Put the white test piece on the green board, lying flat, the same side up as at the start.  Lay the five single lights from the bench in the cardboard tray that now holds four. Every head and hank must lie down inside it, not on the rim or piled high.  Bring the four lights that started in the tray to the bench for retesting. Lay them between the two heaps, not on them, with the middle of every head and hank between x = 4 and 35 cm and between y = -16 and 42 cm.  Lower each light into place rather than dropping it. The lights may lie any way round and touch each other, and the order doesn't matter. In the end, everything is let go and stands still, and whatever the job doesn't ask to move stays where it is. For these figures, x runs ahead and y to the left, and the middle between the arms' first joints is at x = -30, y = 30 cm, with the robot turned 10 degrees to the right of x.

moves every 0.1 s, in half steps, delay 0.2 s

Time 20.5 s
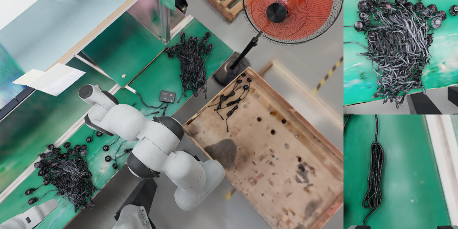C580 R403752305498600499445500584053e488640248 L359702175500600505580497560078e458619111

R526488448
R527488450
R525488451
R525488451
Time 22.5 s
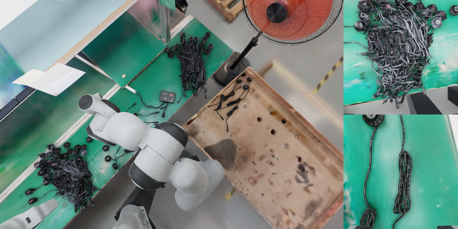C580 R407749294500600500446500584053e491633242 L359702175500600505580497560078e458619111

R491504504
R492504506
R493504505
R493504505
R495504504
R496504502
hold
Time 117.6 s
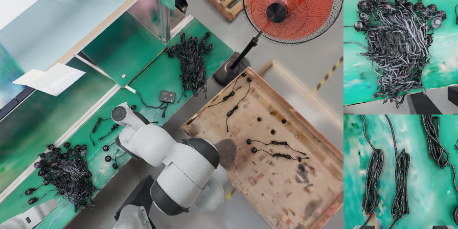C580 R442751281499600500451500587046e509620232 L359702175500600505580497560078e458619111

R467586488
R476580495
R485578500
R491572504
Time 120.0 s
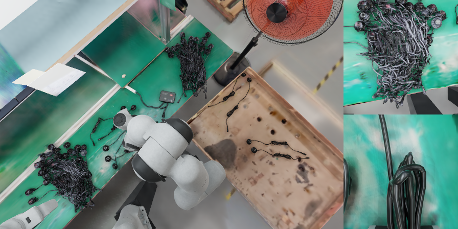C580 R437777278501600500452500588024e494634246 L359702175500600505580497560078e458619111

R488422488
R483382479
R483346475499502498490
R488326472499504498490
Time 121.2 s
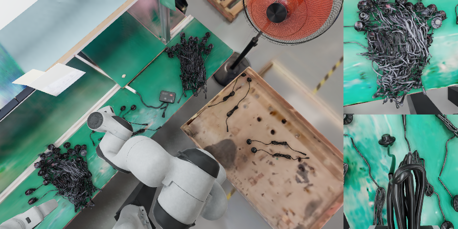C580 R427728274500600502460499591024e513616219 L359702175500600505580497560078e458619111

R616424538496504500490
R620454536
R614478528496502500490
R611490521494502500490
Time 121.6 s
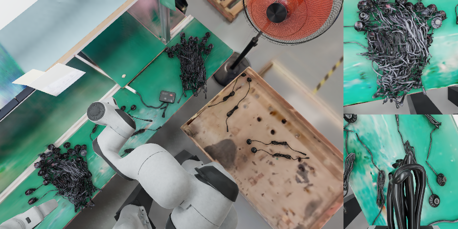C580 R439714282501600502464498593024e521613210 L359702175500600505580497560078e458619111

R607492518494502500490
R605490518494502500490
R605488518494502502490
R605486518496502502490
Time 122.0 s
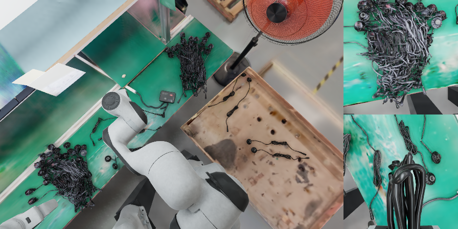C580 R452713290501600502467499594024e524613208 L359702175500600505580497560078e458619111

R603486517496502502490
R605486517496502502490
R604486519
R604486519496500502490
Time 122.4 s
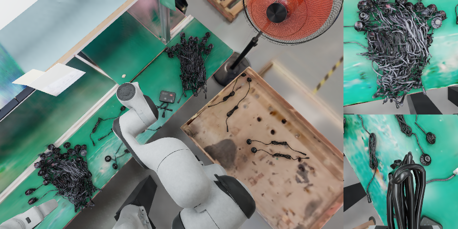C580 R465712298501600501470499595024e527612207 L359702175500600505580497560078e458619111

R604486519496500502490
R604488519497502499490
R601488518
R595486514497500499490
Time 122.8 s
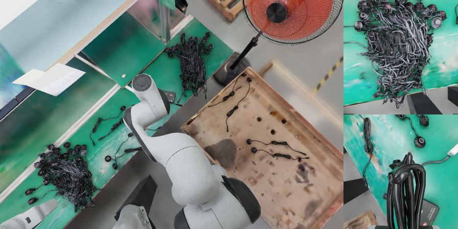C580 R478711305500600501474499596024e528612207 L359702175500600505580497560078e458619111

R583486511
R572486506497498499490
R560484503
R548484499
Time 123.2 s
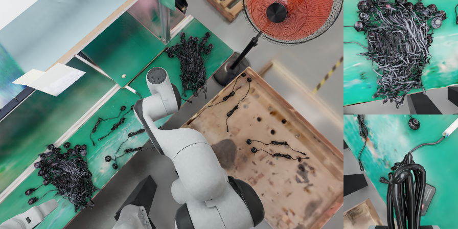C580 R490711311500600501477499597024e530612208 L359702175500600505580497560078e458619111

R535484496
R530486494496496502490
R527488493496496500490
R527488493496496500490
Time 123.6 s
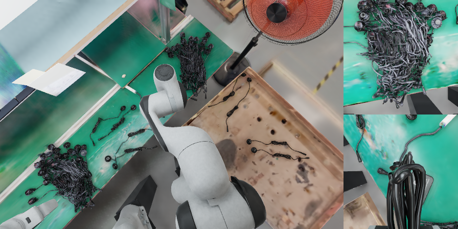C580 R495711313501600502478499597024e530612208 L359702175500600505580497560078e458619111

R527488493496494500490
R528490495496494500490
R526490494496494500490
R520492491496494500490
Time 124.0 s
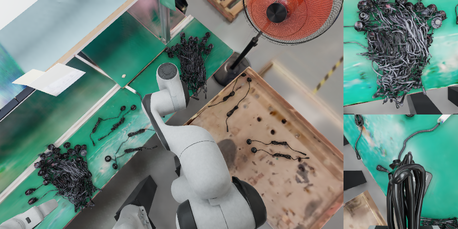C580 R498710314501600502479498598024e531612208 L359702175500600505580497560078e458619111

R515492489496494500490
R512492486496494500490
R510492487496494500490
R510492487496494500490
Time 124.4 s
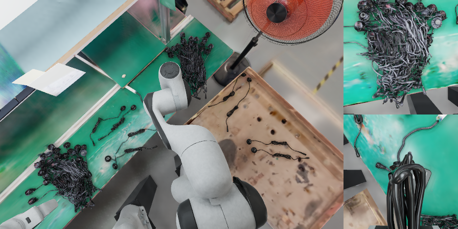C580 R499710315501600502479498598024e531612208 L359702175500600505580497560078e458619111

R510492487496494500490
R508492488496494500490
R504492490
R501494491
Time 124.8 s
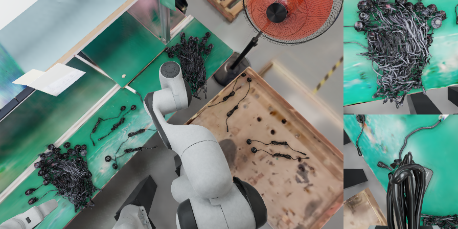C580 R500710314501600500477500597024e531612208 L359702175500600505580497560078e458619111

R497494493
R497496493
R498500494
R498502496
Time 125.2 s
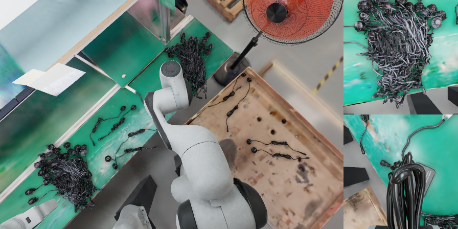C580 R501709314502600500476501597024e531612207 L359702175500600505580497560078e458619111

R498504496
R500504496
R498504496
R498504496
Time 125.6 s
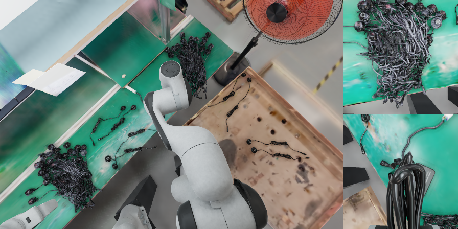C580 R500708314501600500476501597024e531612207 L359702175500600505580497560078e458619111

R499504498
hold
hold
hold
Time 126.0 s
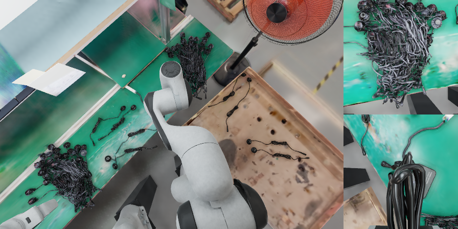C580 R500709313501600499476501597024e531612207 L359702175500600505580497560078e458619111

hold
R529504507
R557510513503502501490
R576512516
R590516518
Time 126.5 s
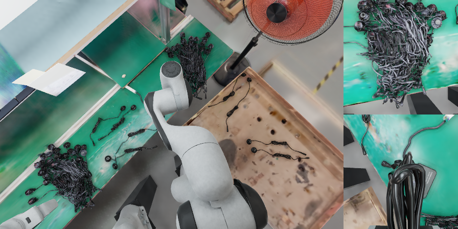C580 R502709314501600499476501597024e531612207 L359702175500600505580497560078e458619111

R595516519502504499490
R593516519
R595518519
R597522520501502497490
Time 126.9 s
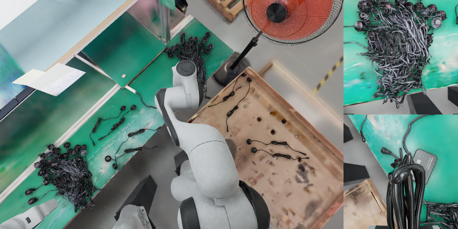C580 R516711316499600499478501598024e532612207 L359702175500600505580497560078e458619111

R597524520
R600528516
R600532516500502496490
R599536515500502494490
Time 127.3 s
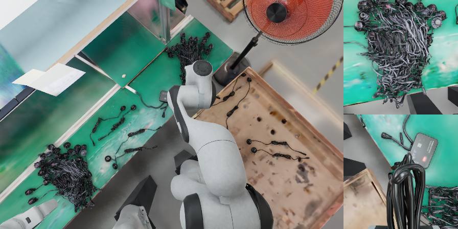C580 R530712317497600500480499598024e534612207 L359702175500600505580497560078e458619111

R601540512500502494490
R602542509499502492490
R600542506499502492490
R602542500497502493490
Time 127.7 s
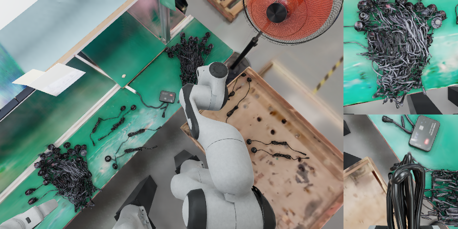C580 R544715316497600501482498598024e535612208 L359702175500600505580497560078e458619111

R602544494497500493490
R601544492497500493490
R599546487499500492490
R599546482497500493490
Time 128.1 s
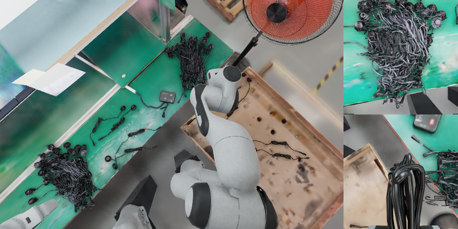C580 R557719314497600501483498599024e537613210 L359702175500600505580497560078e458619111

R595546479497500493490
R595546473497502493490
R593548469497502493490
R592548466497500493490
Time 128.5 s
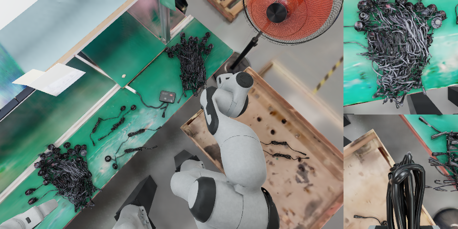C580 R570724310497600502485498599024e539613212 L359702175500600505580497560078e458619111

R590548462497500493490
R591548457497500493490
R588548456495500493490
R586550453495500493490
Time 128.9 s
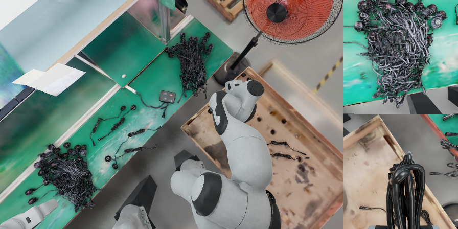C580 R582729303497600502487497599024e540613213 L359702175500600505580497560078e458619111

R583550450495502493490
R583550450495502493490
R582550448495502493490
R582550448496500495490
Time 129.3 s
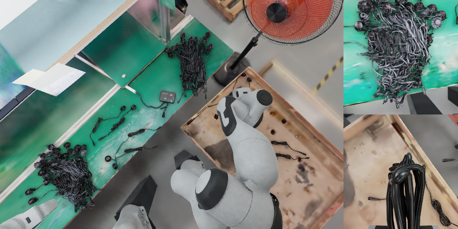C580 R593734295497600502488497599024e542613214 L359702175500600505580497560078e458619111

R582550448496502495490
R581550446496502495490
R581550446496502495490
R582550448496502495490
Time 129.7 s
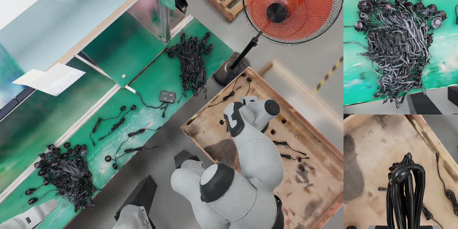C580 R603739286498600502489497599024e545614216 L359702175500600505580497560078e458619111

R584552452496502495490
R589554454494502496490
R591554459494502496490
R600556471492500497490
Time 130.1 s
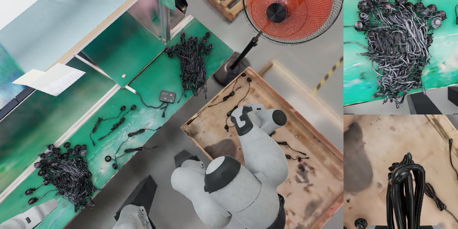C580 R612744277498600504491496599024e548615220 L359702175500600505580497560078e458619111

R610558482491500495490
R613560489491498495490
R614564502491498495490
R613568511491498495490
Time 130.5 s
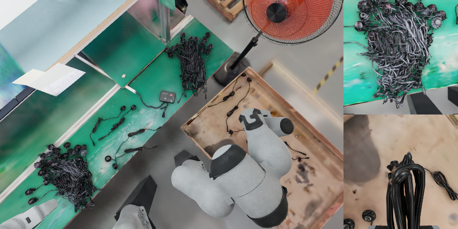C580 R624750271497600505492495600024e552618228 L359702175500600505580497560078e458619111

R612570518491498495490e566574609
R611572521492498497490e569580601
R611572522490496498490
R610572523491496499490
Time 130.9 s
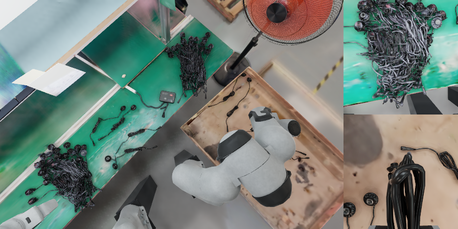C580 R637756270499600504493496600024e560625238 L359702175500600505580497560078e458619111

R608574524492496501490
R607574522494498502490
R604576521494498502490
R600584521494498502490
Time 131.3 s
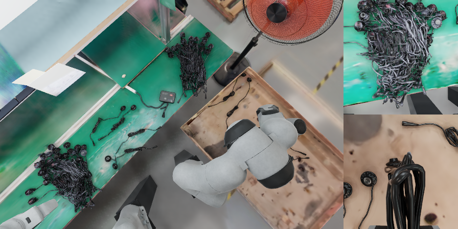C580 R650763272500600503492497600024e568633246 L359702175500600505580497560078e458619111

R596590522494496502490
R585588523494496502490
R579594523496496502490
R575600523
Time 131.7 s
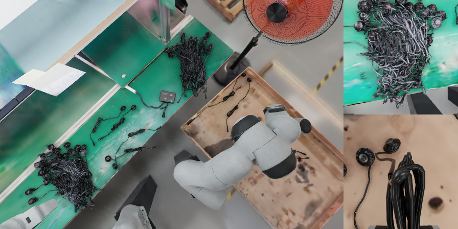C580 R662771272500600502492498600024e577643250 L359702175500600505580497560078e458619111

R568596521
R569600521
R569604521496496502490
R563594521
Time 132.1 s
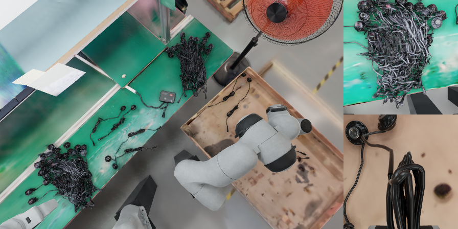C580 R670782273500600502493498600024e584654252 L359702175500600505580497560078e458619111

R561588520
R559582521
R559576521
R561572522e543600495
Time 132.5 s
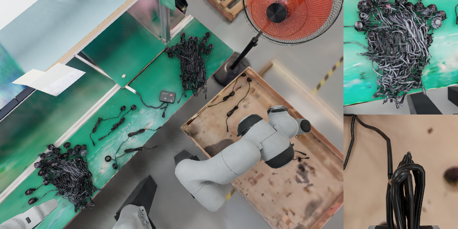C580 R677791274501600501492499600024e590664253 L359702175500600505580497560078e458619111

R557566522e538594493
R553562519
R539554514494498502490
R525550513493498503490
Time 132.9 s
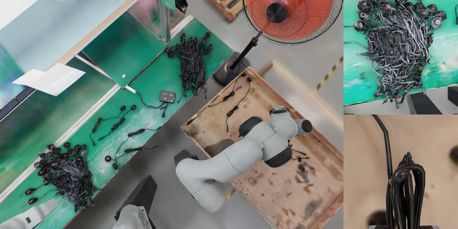C580 R685797275500600503492497600024e595673252 L359702175500600505580497560078e458619111

R514542513493498503524
R507534512493498503524
R505528511492498501520
R504526509492498501500
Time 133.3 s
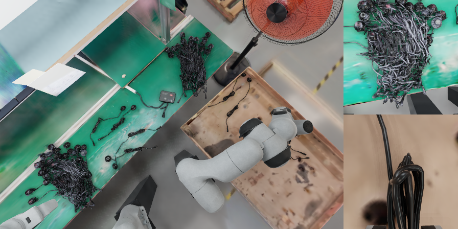C580 R687800275500600504492496600048e597677252 L359702175500600505580497560078e458619111

R504526509492498501500
R504526509492498501500
R504524509
R506518508
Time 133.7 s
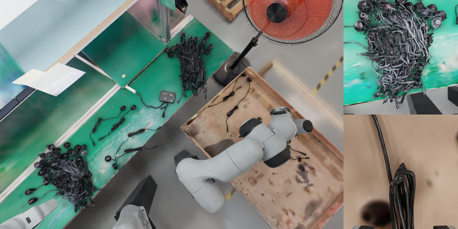C580 R687801275499600502491498600047e597679252 L359702175500600505580497560078e458619111

R505508507
R504460505
R503414501
R489374509503494501500
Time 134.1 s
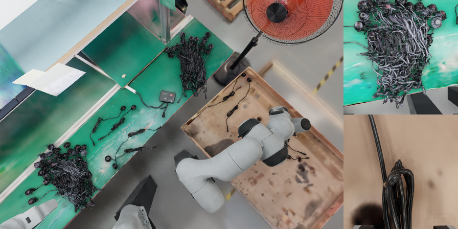C580 R688804277499600500491500600047e597680252 L359702175500600505580497560078e458619111

R471348514503488503500
R439368530504484505500
R410400538502480506500
R396436537502478506500
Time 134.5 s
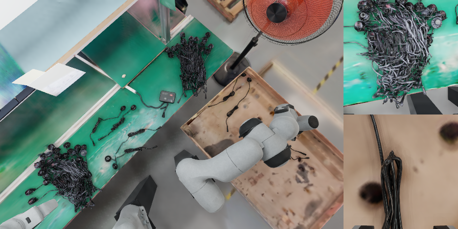C580 R690789281500600502488498599047e595674252 L359702175500600505580497560078e458619111

R389466540502478506500
R389482540503476503500
R395486540505478502500
R398486541504476500500e463438500
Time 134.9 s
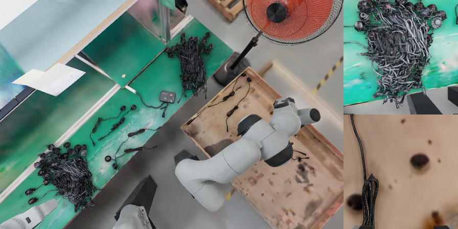C580 R679783290497600503479497598047e590665255 L359702175500600505580497560078e458619111

R399482543504476500500
R402478541506478500500
R402476541506478500500
R400476542506478500500
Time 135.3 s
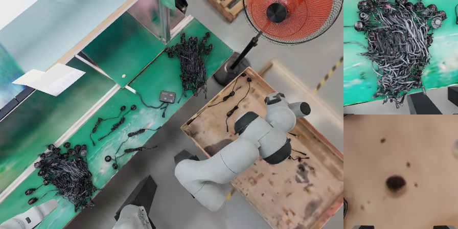C580 R668784299496600504470495595047e586661257 L359702175500600505580497560078e458619111

R402478541504476500500
R400480542504476500500
R400480542506476500500
R404480540506476498500
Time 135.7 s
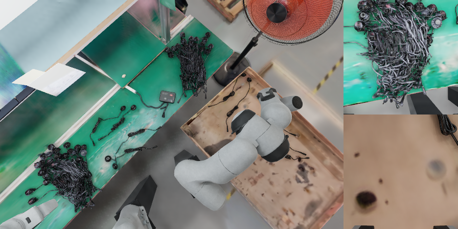C580 R657784309494600505462493592047e582659259 L359702175500600505580497560078e458619111

R403480539506476498500
R403480539506476498500
R407480537506476500500
R407480537504476500500
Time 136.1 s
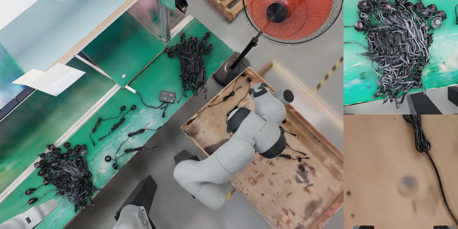C580 R646784319493600507454491588047e578657262 L359702175500600505580497560078e458619111

R407478537504476500500
R409478536506476498500
R409480536506476498500
R416480531506478498500e474466496
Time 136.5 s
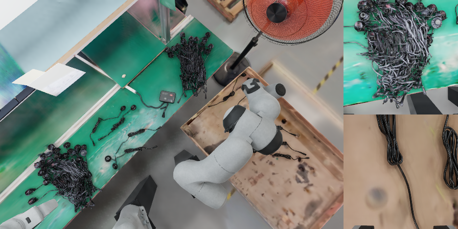C580 R635784328491599508447488584047e574657264 L359702175500600505580497560078e458619111

R423482524504480498500e477466492
R435480515504482498500
R449480502504488498500
R456480499504492498500
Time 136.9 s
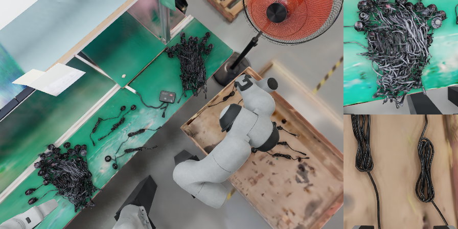C580 R626784336490599509439487578047e572657266 L359702175500600505580497560078e458619111

R460480497504492498500
R461480495503492497500
R462480497501492497500
R464480496501492497500
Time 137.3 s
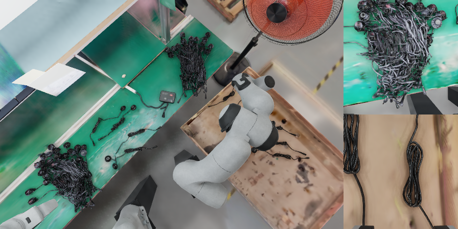C580 R622784339489599510437486576047e571657266 L359702175500600505580497560078e458619111

R464480496501492497500
R464480496503492497500
R467480494503494497500
R472480490501494497500
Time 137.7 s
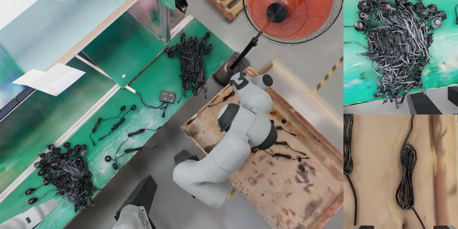C580 R620784340489599510435486575047e571657267 L359702175500600505580497560078e458619111

R477482486
R480482484
R480482484
R480482484
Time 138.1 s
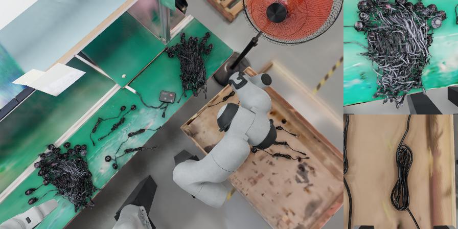C580 R619784341489599510435486574047e570656267 L359702175500600505580497560078e458619111

R480484483
R480490478
R484500477
R489508479
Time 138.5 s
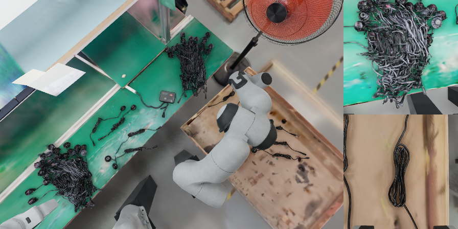C580 R618780342490599511434485574047e569654266 L359702175500600505580497560078e458619111

R496510484
R501510493
R504506500
R506502504
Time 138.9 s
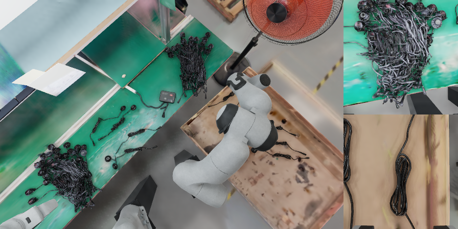C580 R615781339490599509433486573047e568652265 L359702175500600505580497560078e458619111

R507502506
R505502507
R503502507
R503502507
